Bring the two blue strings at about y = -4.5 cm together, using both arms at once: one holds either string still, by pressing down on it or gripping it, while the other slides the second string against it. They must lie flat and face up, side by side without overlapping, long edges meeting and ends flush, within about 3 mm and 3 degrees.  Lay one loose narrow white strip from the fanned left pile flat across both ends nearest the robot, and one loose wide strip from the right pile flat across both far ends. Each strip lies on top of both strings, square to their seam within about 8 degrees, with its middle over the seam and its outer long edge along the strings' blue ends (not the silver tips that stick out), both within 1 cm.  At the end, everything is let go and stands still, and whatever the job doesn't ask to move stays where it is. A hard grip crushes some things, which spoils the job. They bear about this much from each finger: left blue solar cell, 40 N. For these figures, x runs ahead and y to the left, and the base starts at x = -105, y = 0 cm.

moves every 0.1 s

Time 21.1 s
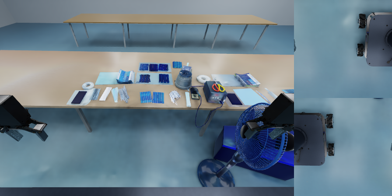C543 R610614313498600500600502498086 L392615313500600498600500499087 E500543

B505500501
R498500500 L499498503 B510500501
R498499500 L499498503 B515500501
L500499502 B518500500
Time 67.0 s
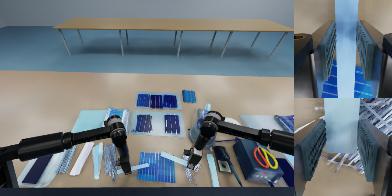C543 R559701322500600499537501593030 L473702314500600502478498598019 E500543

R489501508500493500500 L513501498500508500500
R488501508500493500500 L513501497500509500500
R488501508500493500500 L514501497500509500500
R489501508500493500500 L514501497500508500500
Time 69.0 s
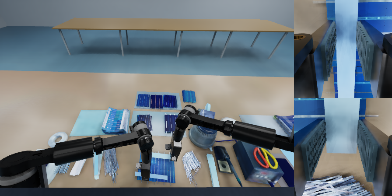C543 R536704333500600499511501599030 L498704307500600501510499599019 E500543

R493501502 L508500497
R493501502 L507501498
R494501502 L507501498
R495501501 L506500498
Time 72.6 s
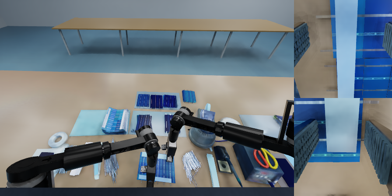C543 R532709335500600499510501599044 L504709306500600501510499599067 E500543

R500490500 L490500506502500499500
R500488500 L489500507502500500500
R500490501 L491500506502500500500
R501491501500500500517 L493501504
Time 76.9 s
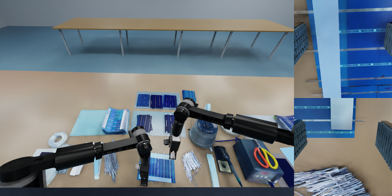C543 R534694335500600499510501600064 L497712310501600505511495599069 E500543

L501500502
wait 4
L501500502
L501500503
L501500504
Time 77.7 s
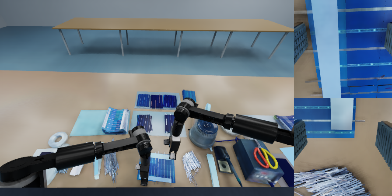C543 R534694335500600499510501600064 L497712311501600505512495599070 E500543

L501500504
L501500504
L501500503
L501500502
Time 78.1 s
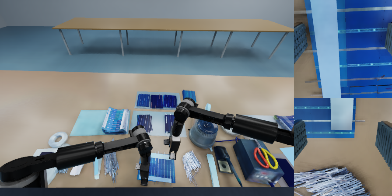C543 R534694335500600499510501600064 L497712311500600504512496599071 E500543

hold
L501500501
hold
hold
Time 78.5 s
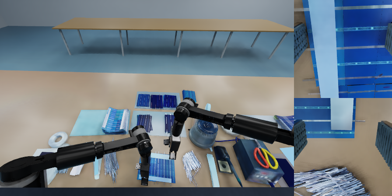C543 R534694335500600499510501600064 L497712311501600505512495599071 E500543

hold
L501500502
L501500503
L501500503
L500500503
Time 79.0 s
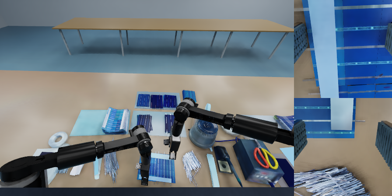C543 R534694335500600499510501600064 L497712311501600504512496599071 E500543

L500500502
hold
hold
hold
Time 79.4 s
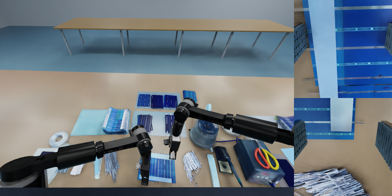C543 R534694335500600499510501600064 L498712311501600504511496599071 E500543

hold
hold
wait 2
L501500501
L500500500
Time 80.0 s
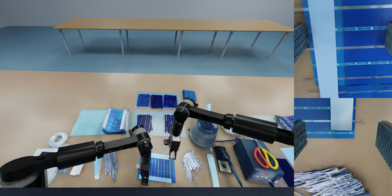C543 R534694335500600499510501600064 L497712311501600504512496599071 E500543

L500500499
L500500498
L500500498
L499500498
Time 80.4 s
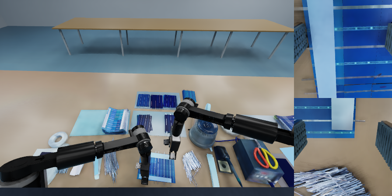C543 R534694335500600499510501600064 L497712312501600505511494599071 E500543

L499500498
L500500498
L500500497
L500499498
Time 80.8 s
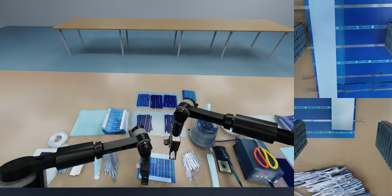C543 R534694335500600499510501600064 L498712312501600506511494599071 E500543

L499499500
hold
hold
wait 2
L500497497
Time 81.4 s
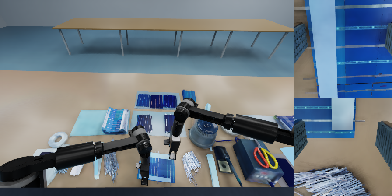C543 R534694335500600499510501600064 L497711311502600506511494599071 E500543

L500495495
L499491497
L498488500
L499487500
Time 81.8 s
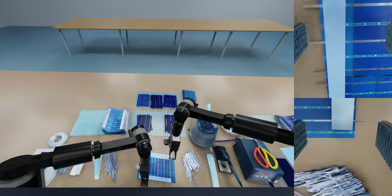C543 R534694335500600499510501600064 L497708309502600505511494599071 E500543

L499489500
L498489501
L497487501
L497486501
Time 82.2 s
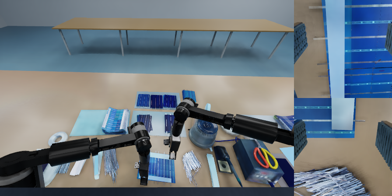C543 R534694335500600499510501600064 L496703310502600505511494599071 E500543

L498488501
L497488500
L496487500
L496487501
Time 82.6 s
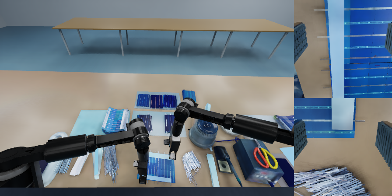C543 R534694335500600499510501600064 L495697310502600505511495599071 E500543

L497488501
L498494501
hold
hold
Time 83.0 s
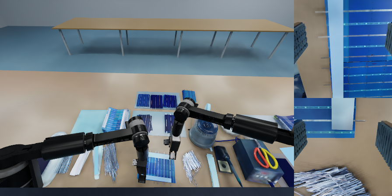C543 R534694335500600499510501600064 L494695310502600505511494599071 E500543

hold
hold
hold
hold
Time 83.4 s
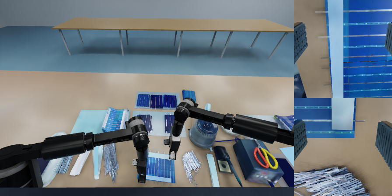C543 R534694335500600499510501600064 L494695310502600505511494599071 E500543

hold
hold
hold
hold
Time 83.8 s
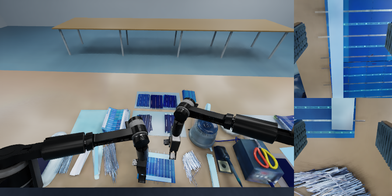C543 R534694335500600499510501600064 L494695310502600505511494599071 E500543

hold
hold
hold
hold
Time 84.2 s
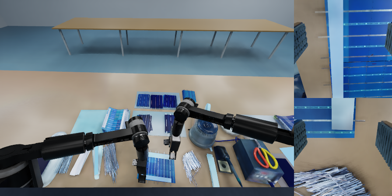C543 R534694335500600499510501600064 L494695310502600505511494599071 E500543

done
